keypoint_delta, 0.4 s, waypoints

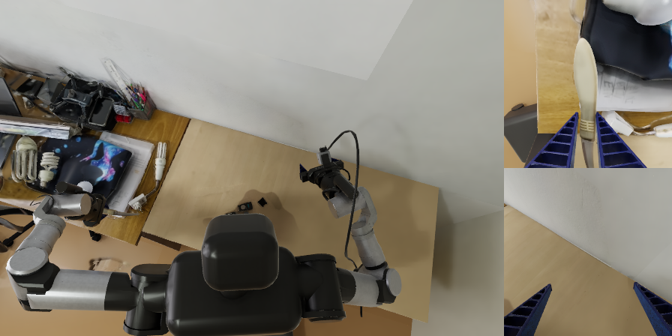R 242 1101 440, -27 58 77, 94 0 33, 103. L -589 1193 259, -7 99 15, 17 -14 98, 24. Camera 1299, 0 94 35, 100 0 0

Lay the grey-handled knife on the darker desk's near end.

L418503473503499495503497525
